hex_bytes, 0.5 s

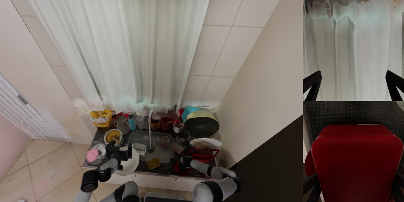R 285 1234 394, 0 100 -2, 9 2 100, 89. L -151 722 351, 9 35 93, -100 1 9, 89. Camera 1277, 1 73 68, 100 -2 0

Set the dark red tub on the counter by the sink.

8088038998147F680D11880080080080080080001F
